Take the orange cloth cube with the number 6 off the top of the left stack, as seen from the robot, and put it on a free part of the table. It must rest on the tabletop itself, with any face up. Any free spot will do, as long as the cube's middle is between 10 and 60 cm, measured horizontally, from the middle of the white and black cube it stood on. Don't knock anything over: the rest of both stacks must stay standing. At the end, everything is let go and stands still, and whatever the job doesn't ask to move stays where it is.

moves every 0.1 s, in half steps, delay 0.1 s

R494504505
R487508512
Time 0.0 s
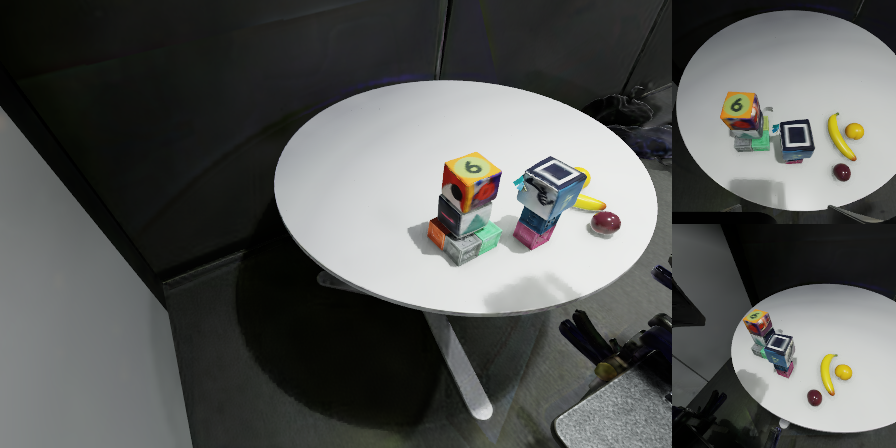C545 R605567349471566569591497541074

R469522528
R451538538
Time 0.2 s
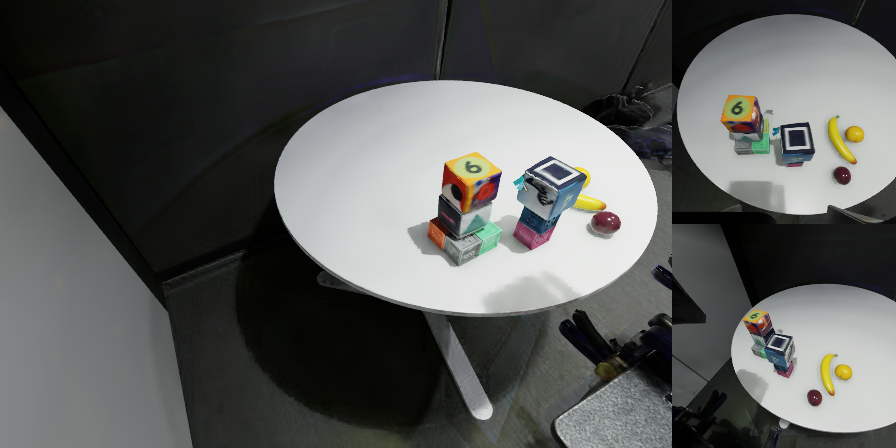C545 R603566350470564571591497542074

R441556548492504496500
R442564550489506495500
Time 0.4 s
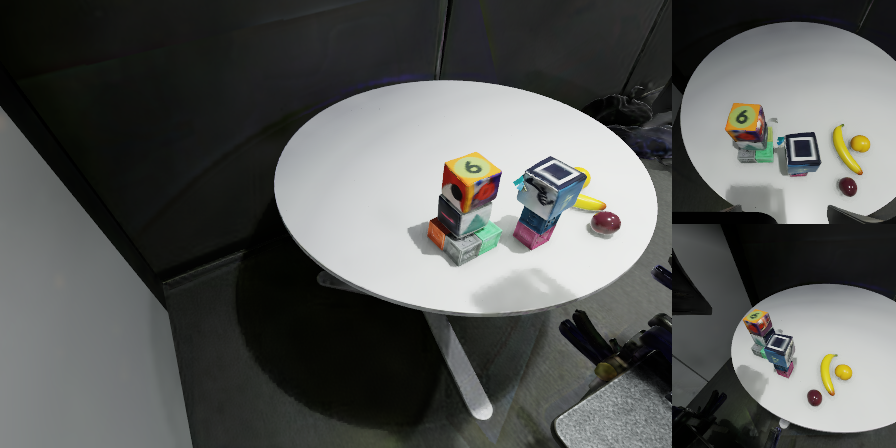C545 R597571355469565570590497543074

R445560553493508498500
R446558552496508498500
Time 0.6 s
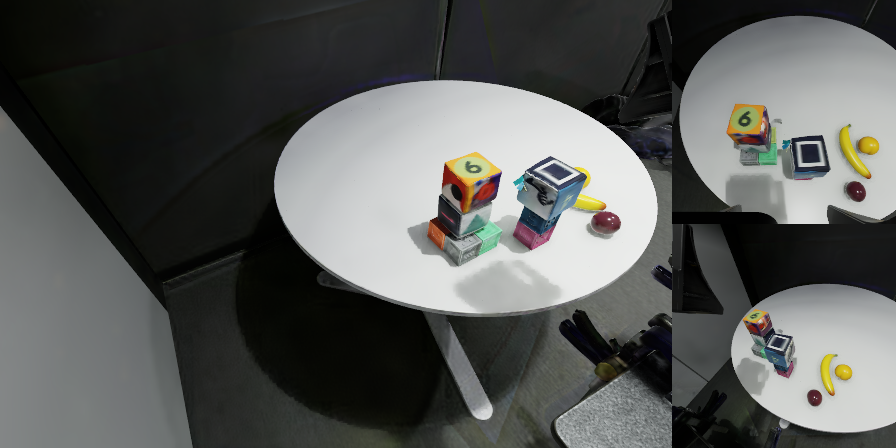C545 R592574359469565570591498542074

R446560552495506496500
R445562550492506496500
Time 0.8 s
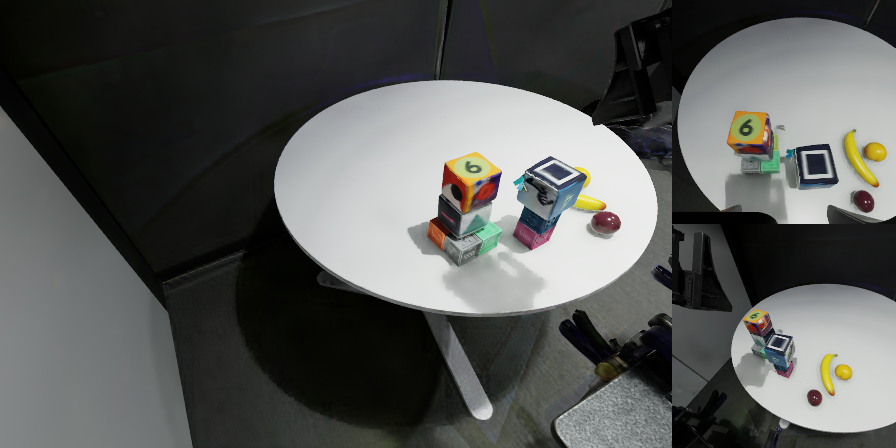C545 R587578364470565570591498542074

R462550536493506498500
R462552536495506496500
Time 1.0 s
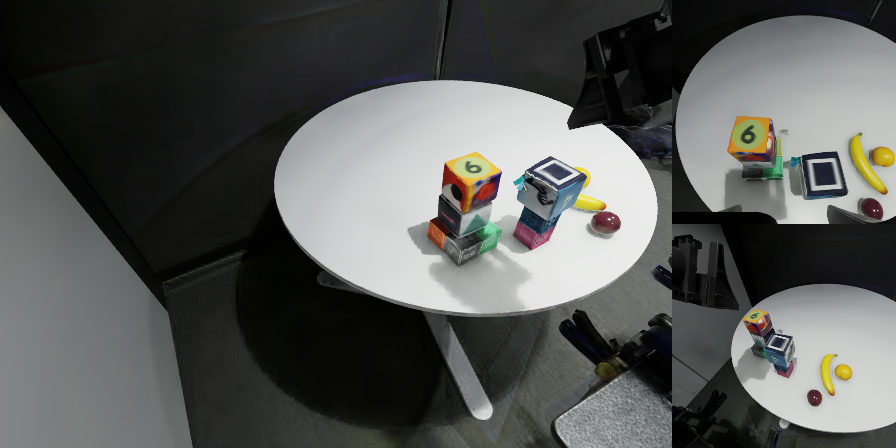C545 R584581366470566569591498541074

R457554539496506498500
R447564549495504496500
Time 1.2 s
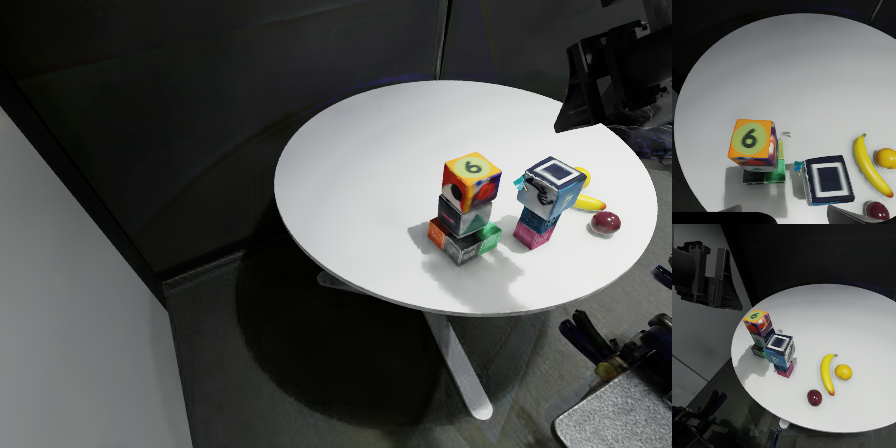C545 R581582369470565570591498541074

R461562531494504495500
R462564533494504495500
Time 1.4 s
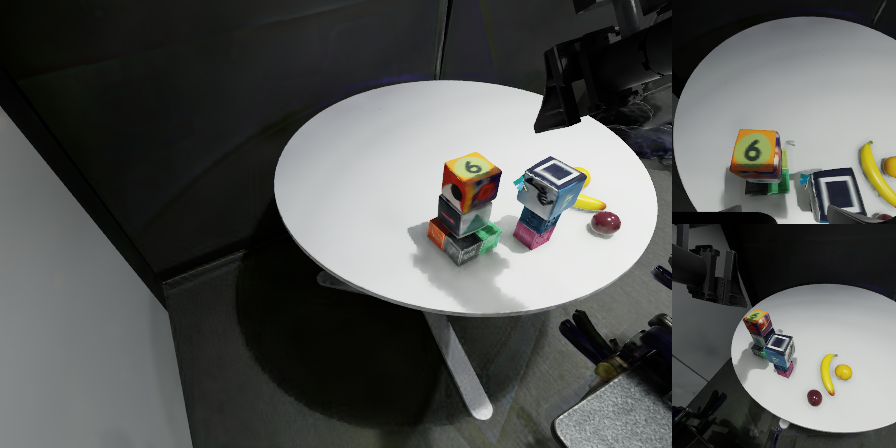C545 R577586372471566569591498541074

R457562536495506496500
R448568548496506498500
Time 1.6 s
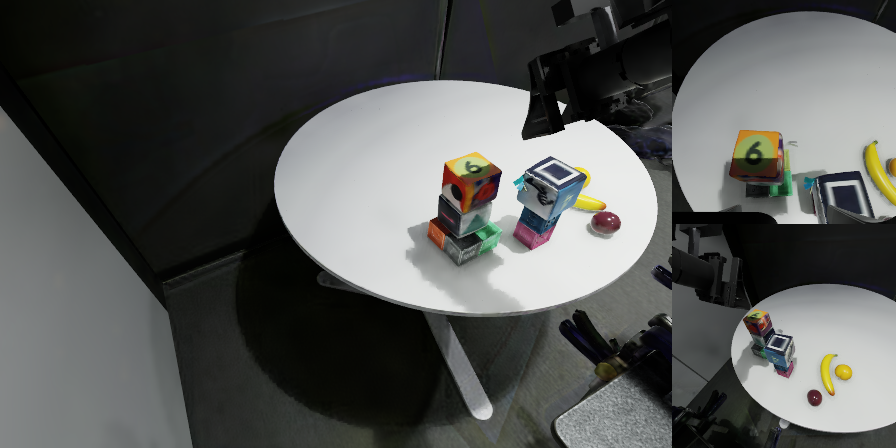C545 R572589377471565570592498540074

R462566530494504495500
R466570528492504493500
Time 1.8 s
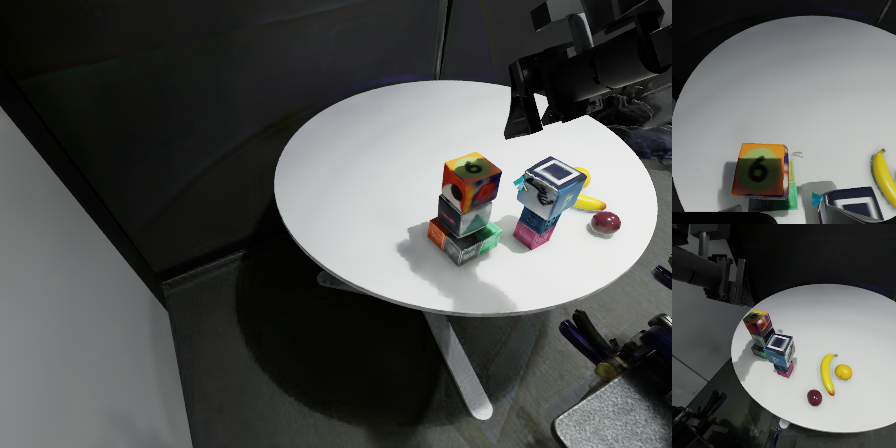C545 R569593379471566569592498540074

R465564530495504496500
R462562533495504496500
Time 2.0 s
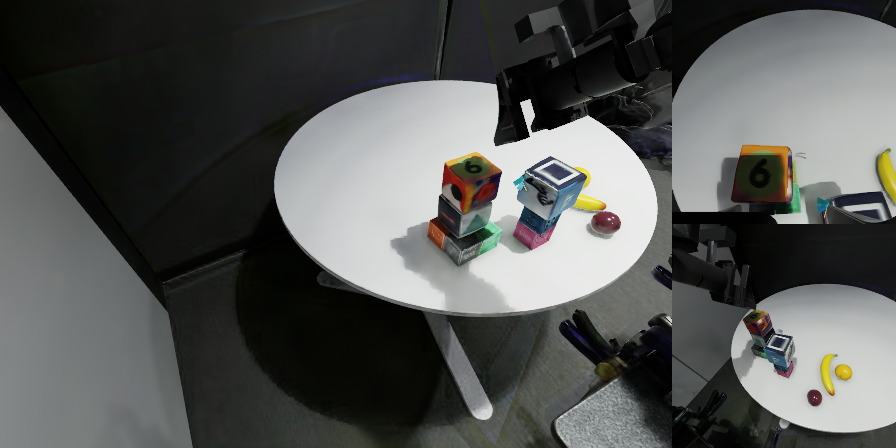C545 R566595382471566570592498539074

R471562521494504495500
R477560517494504495500
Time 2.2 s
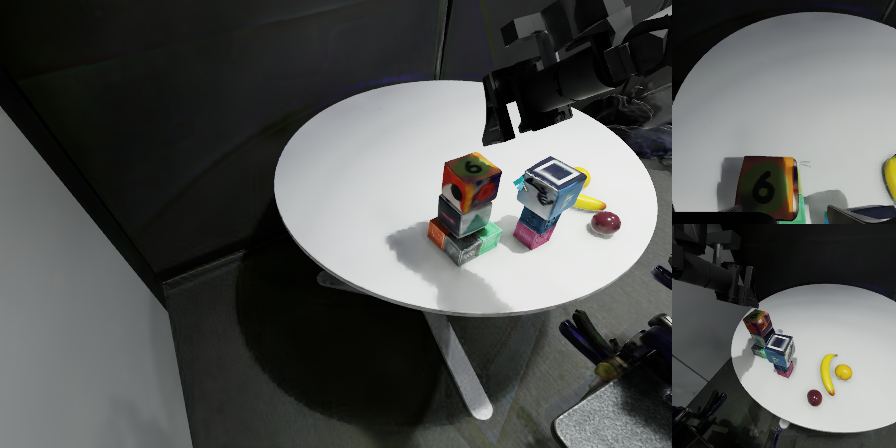C545 R564598384472566569592498539074

R481556514495504496500
R483550515495502496500
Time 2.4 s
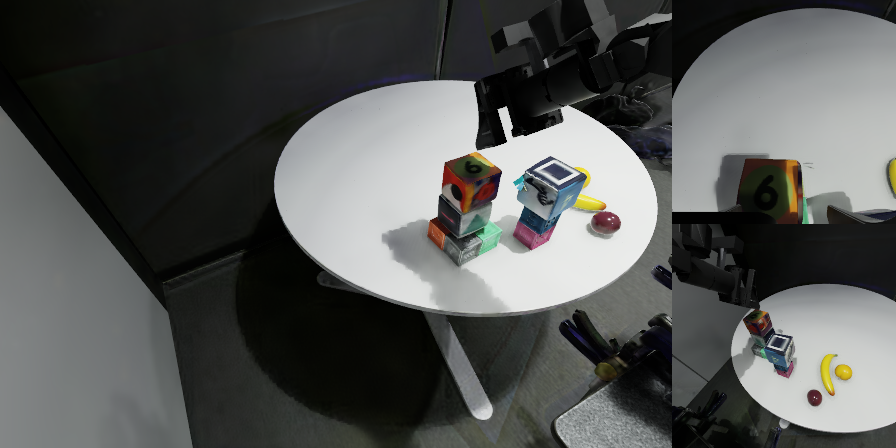C545 R562599385472566570592498539074

R485550511495502496500
R486548508495502496500
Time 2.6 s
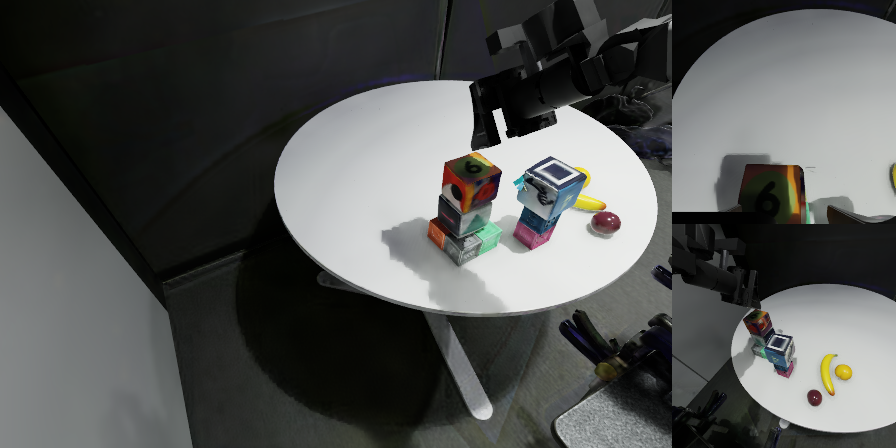C545 R561601386472566570592499539074

R488548507494502495500
R488548507494502495500
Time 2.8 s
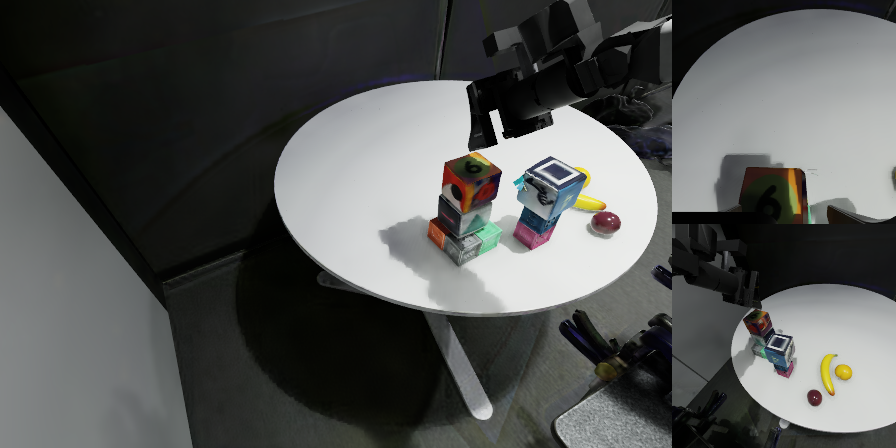C545 R560601387472566570592499539074

R488550507494502495500
R491550502494502495500
